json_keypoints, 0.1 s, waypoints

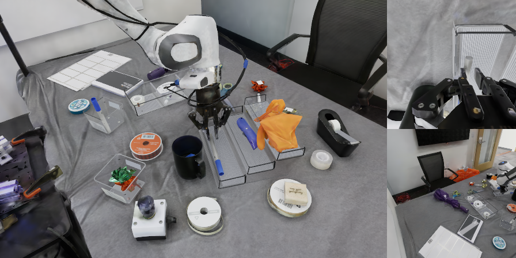R 637 -262 35, -12 -30 -95, 91 -41 1, 23. Camera 273 -745 601, 39 64 -66, 82 -57 -6
{"arm": {"points": [651.3, -226.2, 148.8, 617.6, -253.1, 34.8, 656.4, -270.7, 35.4]}}

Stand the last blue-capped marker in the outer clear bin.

{"arm": {"points": [650.3, -229.7, 140.1, 620.3, -256.8, 25.1, 659.6, -274.2, 27.0]}}
